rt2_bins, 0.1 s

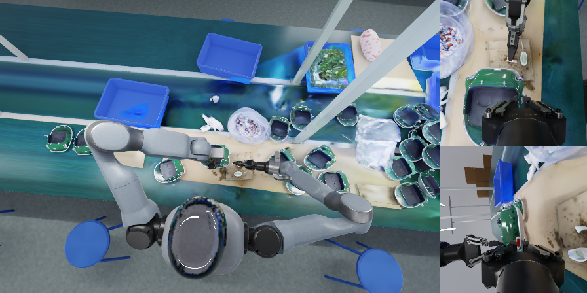R 349 -107 152, 11 95 -28, -10 -27 -96, 10. L 324 -13 162, 2 -24 -97, -100 -5 0, 12. Camera 74 -39 1262, 31 2 -95, 9 -100 1

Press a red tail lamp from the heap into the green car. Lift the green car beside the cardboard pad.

0 128 128 128 128 128 128 255 128 128 128 128 128 128 255
